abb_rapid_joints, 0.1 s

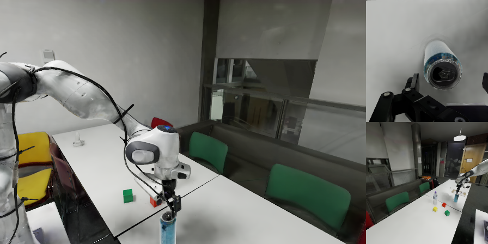R joints -8 10 -26 -127 6 135 -37, 454 -298 192, -1 1 -100, 0 100 1, 88. Camera 94 -772 751, 64 70 -31, 74 -67 3
MoveAbsJ [-7.9,10.1,-25.5,-126.6,6.1,135.0,-36.5], vmax, fine, tool0;
g_MoveTo 87.6;

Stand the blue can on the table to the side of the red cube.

MoveAbsJ [-8.6,11.2,-25.4,-125.3,7.3,135.1,-38.2], vmax, fine, tool0;
